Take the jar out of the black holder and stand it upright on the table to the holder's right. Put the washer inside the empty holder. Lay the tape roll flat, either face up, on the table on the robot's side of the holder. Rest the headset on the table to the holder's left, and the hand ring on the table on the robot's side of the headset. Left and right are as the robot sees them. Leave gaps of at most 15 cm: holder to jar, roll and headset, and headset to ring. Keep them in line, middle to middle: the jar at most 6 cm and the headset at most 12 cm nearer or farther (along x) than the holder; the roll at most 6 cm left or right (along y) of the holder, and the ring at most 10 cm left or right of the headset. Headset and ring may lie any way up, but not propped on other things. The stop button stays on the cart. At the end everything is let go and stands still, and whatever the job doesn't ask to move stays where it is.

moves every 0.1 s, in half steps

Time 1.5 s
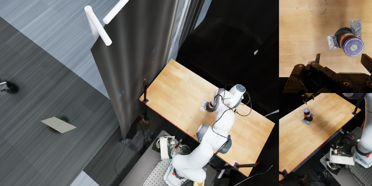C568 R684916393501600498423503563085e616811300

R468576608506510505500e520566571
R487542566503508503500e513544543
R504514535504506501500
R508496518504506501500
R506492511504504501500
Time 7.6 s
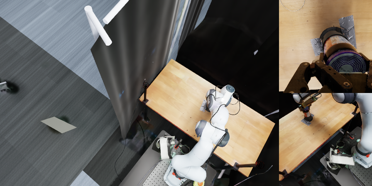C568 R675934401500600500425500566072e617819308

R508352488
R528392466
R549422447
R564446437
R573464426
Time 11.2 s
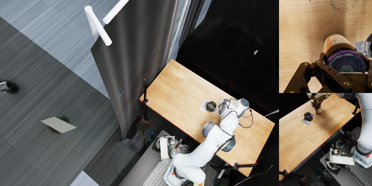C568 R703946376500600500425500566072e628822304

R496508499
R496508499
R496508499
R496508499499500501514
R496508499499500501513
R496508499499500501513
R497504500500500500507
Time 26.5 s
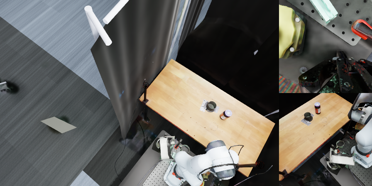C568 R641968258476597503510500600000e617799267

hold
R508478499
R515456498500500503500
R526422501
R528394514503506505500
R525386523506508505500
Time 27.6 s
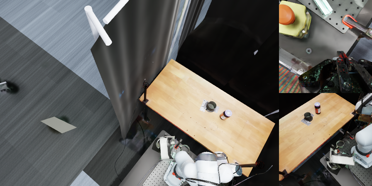C568 R650950257474597504508499600000e595793250

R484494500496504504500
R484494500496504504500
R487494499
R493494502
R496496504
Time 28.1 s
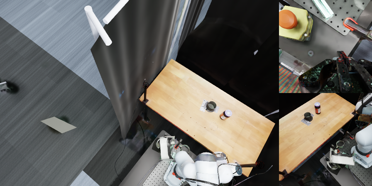C568 R649949257472596502510501599000e594793249

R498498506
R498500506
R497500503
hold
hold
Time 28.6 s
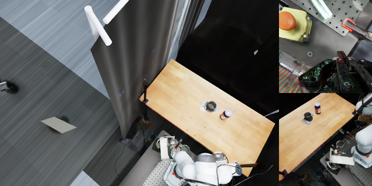C568 R648949257472596503510500599000e592793248

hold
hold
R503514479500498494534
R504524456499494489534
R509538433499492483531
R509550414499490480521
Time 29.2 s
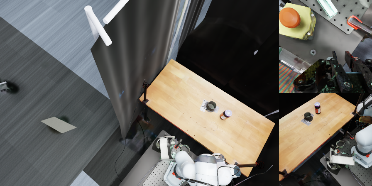C568 R649951253477597502509500600027e593793248

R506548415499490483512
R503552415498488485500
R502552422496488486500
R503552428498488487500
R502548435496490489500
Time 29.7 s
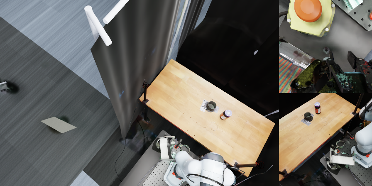C568 R649958243487599505507496600034e602794250

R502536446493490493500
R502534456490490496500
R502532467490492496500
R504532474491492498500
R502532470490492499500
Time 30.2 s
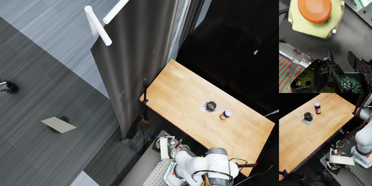C568 R648963240489599504505496600034e612796258

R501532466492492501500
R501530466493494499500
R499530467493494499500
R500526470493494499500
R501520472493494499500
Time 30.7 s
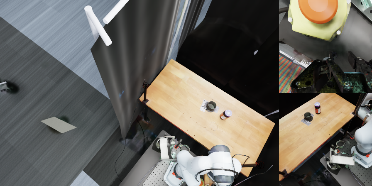C568 R648966239489599503504497600034e619799261

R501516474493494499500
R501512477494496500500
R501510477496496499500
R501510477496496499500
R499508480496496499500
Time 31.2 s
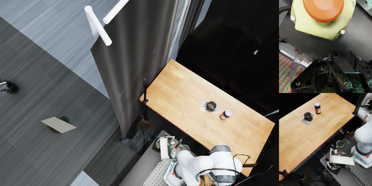C568 R648967237490599502504499600034e621800261

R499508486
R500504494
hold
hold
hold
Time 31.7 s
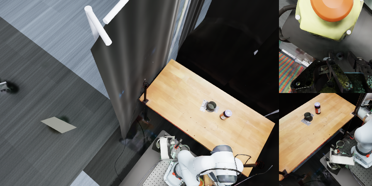C568 R648968236489599500502500600034e623801261

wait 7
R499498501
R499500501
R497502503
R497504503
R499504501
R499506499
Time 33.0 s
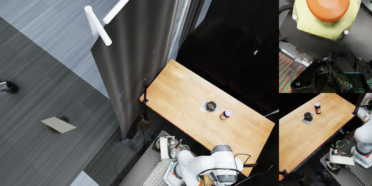C568 R648968237490600501502500600034e623801262

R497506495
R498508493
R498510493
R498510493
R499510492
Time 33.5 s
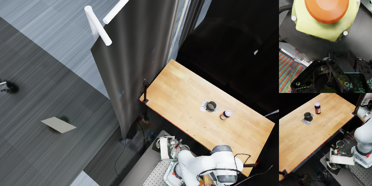C568 R648968237491600501502499600034e623801262

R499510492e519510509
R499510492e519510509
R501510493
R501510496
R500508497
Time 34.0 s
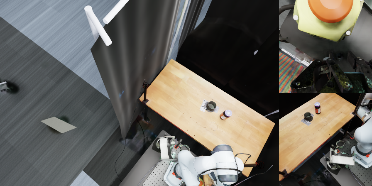C568 R648969236491600500502500600034e625802262

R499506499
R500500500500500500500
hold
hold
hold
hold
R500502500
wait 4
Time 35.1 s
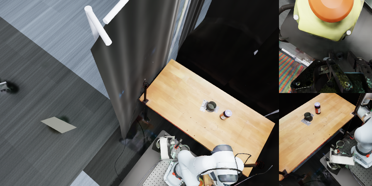C568 R648969236491600500502500600034e625802262

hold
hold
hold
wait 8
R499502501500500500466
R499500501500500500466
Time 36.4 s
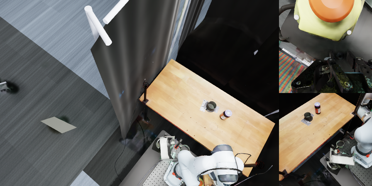C568 R648969236491600500502500600026e625802262

R499502501501500501469
R500500500500500500479
R500500500500500500482
R500500500500500500482
R500500500500500500482
R506474500500500503490
R511448496502500504490
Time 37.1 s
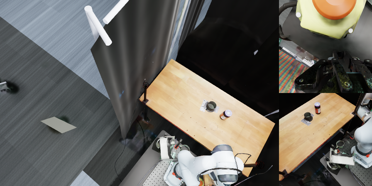C568 R649968234491600498501502600018e623801261

R519402503503502508490e303438382
R518360519508504509490e230436349
R514336566510500509490e192444338
R501348565510500506490e210452348
R491366553504502504490e239466366
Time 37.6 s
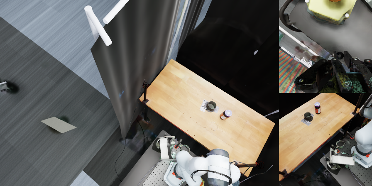C568 R655958236485599501497499600018e609796254

R493358566501498501490e245486378
R492384584500494497490e293500402
R496414604502490494490
R494446615504488493490
R486472594503490497490
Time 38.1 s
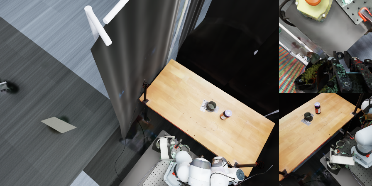C568 R658942250487599501489498599018e583794242

R483482592499488499490
R484484590499488499490
R486482600500486500490
R485482586501490499490
R485482586501490499490
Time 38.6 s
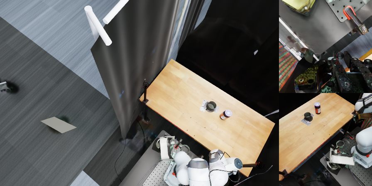C568 R658940265489599499478499597018e583794242

R488480589501490499490
R490478598501488499490
R492478584501492499490
R495478584501492499490
R495480584499490499490
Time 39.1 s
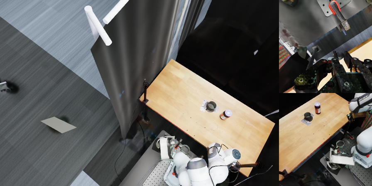C568 R658937281491600499468498595018e585794242

R496480592499488499490
R495484575497492500490
R496488577497492500490
R499488579497492500490
R501488589497490500490
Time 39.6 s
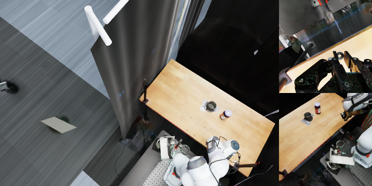C568 R659934296493600500459497591018e588793246

R499490574497492500490
R501492578496492499490
R502492579496492499490
R504490589496492499490
R502492574497494500490
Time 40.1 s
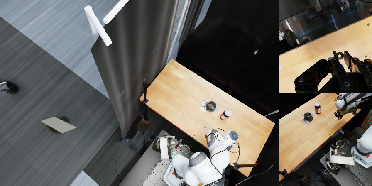C568 R660933311495600499451498587018e593793252

R505494576497494500490
R506496578497494500490
R508494587496492499490
R506496572496492499490
R506496575494492500490
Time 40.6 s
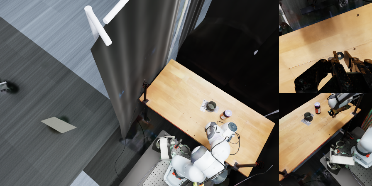C568 R662932327497600499445499583018e598793262

R506496578496492502490
R510494586496492502490
R507494570496492502490
R509496572496492502490
R512496574496492502490
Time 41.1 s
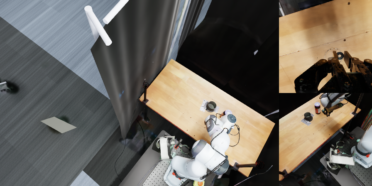C568 R664931342498600499440499580018e601795272

R512496583497490500490
R510496567497492500490
R512498572496492502490
R512496574496492502490
R517494584496490502490
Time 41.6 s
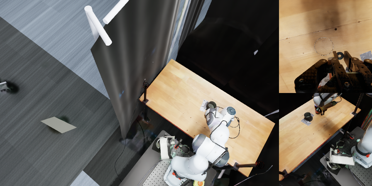C568 R666931356499600500436499577018e604798281

R513496570496492502490
R513498573496492502490
R516498576497494500490
R518496585497492500490
R514496569497494500490
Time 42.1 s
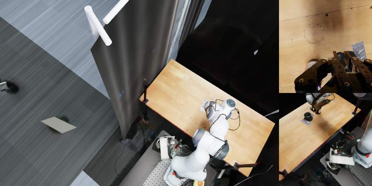C568 R669931372499600500432499573018e607803291

R514496571496494502490
R516496576496492502490
R519494584497492500490
R517494571497494500490
R517504571497494500490
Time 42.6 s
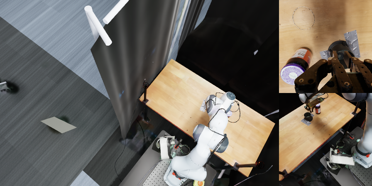C568 R671931386500600501428499570018e610809300

R519514573497494500490
R521520582497492500490
R518518564497494500490
R514540544494496500490
R512560526
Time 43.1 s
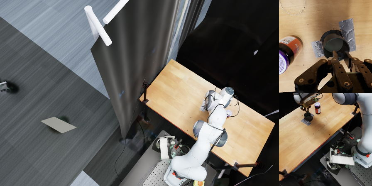C568 R673937399500600501425499566018e613817309

R510572516
R511562512
R512554511
R512542508
R512534505
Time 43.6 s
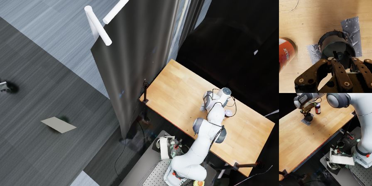C568 R673951400499600499425500566018e616825315

R511526502
R510520501
R510514501
R509510502
R507508501
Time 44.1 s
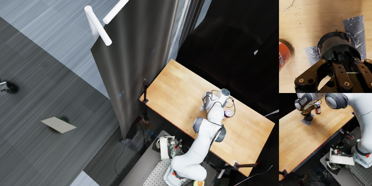C568 R674956400499600499425500566018e617828317

R507508501
R507508501
R508504499
R508498499
R508494499
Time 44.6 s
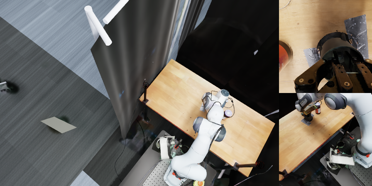C568 R674959400499600498425500566018e617829318

R507490501
R507490501
R506490500
R504492498
R503494497
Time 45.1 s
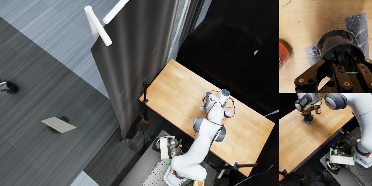C568 R675958401499600499425500567018e618829318

R500494497
R498496496
R497496497
R498496496
R498496496
R500496494
R500498494
R498500493
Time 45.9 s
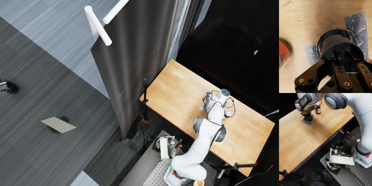C568 R675958401500600500425500567018e618829318

R498500493
R498500493
R498500496
hold
hold
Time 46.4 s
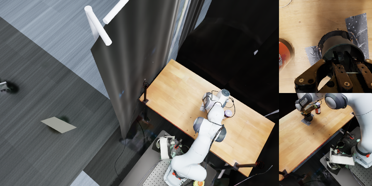C568 R675958401500600499425500566018e618829317

hold
hold
R500500500501500499514
R500500500501500499512
R500500500501500499512
hold
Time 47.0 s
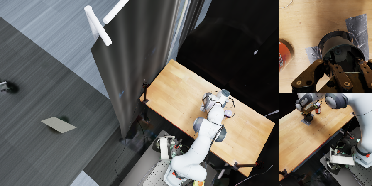C568 R675958400500600499425500566030e618829317

hold
hold
hold
hold
hold
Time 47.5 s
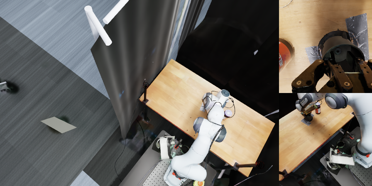C568 R675958400500600500425500566030e617828317

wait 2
R500474500
R500446500
R499402499
R495366493
R479374466493500505500
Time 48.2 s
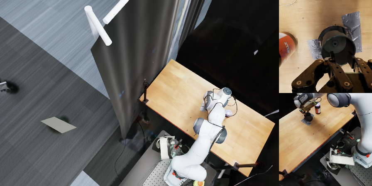C568 R675945402501600501424500565030e616823313

R465398440491500508500
R457428419488500508500
R449462407488498508500
R446482401486498509500
R441490397486496509500
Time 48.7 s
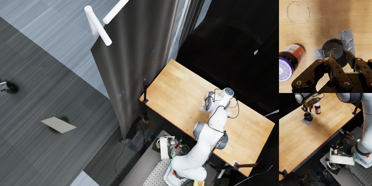C568 R668934390497600497424500565030e611812304

R452492418489496506500
R451490419489494506500
R450488418489494506500
R446488413489494509500
R456486426491494508500
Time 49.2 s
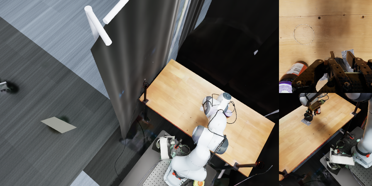C568 R660934376494599490422501563030e608806296

R456486423491494508500
R454486422491494508500
R448488414489492509500
R457488430492494506500
R457490428491494508500
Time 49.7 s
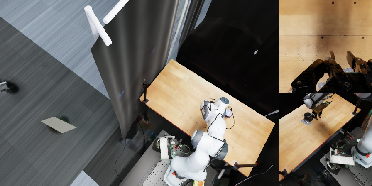C568 R652934362491598485421502561030e604801288

R454492425491494508500
R451494417489492509500
R460494433493494507500
R459494432492494509500
R459496429492494509500
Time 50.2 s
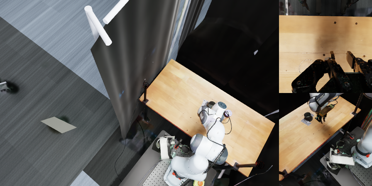C568 R643935349487597479419502559030e601798282

R455498421491492510500
R463496436493494507500
R463498433492494509500
R462500432492494509500
R457502425491492510500
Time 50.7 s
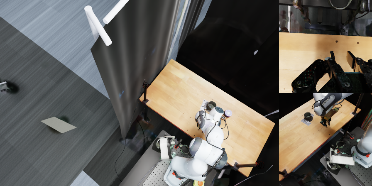C568 R635938335484595473418502557030e599795276

R466500438492494509500
R466502438492494509500
R466504435492494509500
R460506427491494510500
R469504441493494507500
